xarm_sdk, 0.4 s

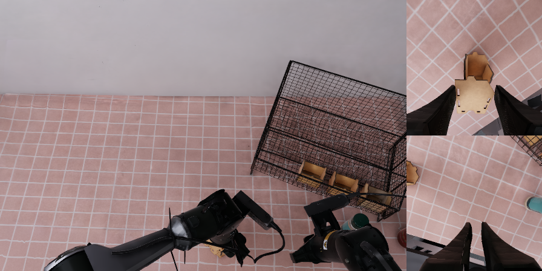R 177 -234 131, 18 6 -98, 33 -95 0, 13. L 202 -37 93, 0 -3 -100, -70 -72 2, 50. Camera 18 8 939, 47 0 -88, 0 -100 1
right.set_servo_cartesian([177.1, -234.2, 131.0, 179.8, -11.0, 19.1])
right.set_gripper_position(115)
left.set_servo_cartesian([201.6, -37.3, 93.0, 179.1, -1.2, -44.1])
left.set_gripper_position(430)

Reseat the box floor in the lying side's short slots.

right.set_servo_cartesian([179.4, -234.9, 128.1, 179.5, -11.5, 18.9])
right.set_gripper_position(121)
left.set_servo_cartesian([201.6, -38.1, 89.1, 179.8, 0.0, -43.9])
left.set_gripper_position(336)
